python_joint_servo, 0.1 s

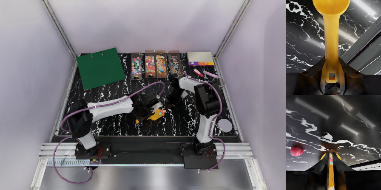R joints 18 112 69 -53 -12 68, 269 -143 21, -15 17 -98, -77 -64 1, 5. L joints -62 96 71 -51 -1 -4, 157 23 97, 13 -21 -97, -84 -54 0, 22. Camera -178 6 956, 50 1 -86, 1 -100 -1
right.servo_j([0.320, 1.961, 1.212, -0.920, -0.206, 1.194])
right.gripper.move(0.005)
left.servo_j([-1.080, 1.684, 1.246, -0.887, -0.013, -0.068])
left.gripper.move(0.022)

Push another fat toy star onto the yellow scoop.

right.servo_j([0.358, 1.946, 1.189, -0.911, -0.200, 1.209])
left.servo_j([-1.080, 1.687, 1.245, -0.880, -0.013, -0.062])
left.gripper.move(0.000)
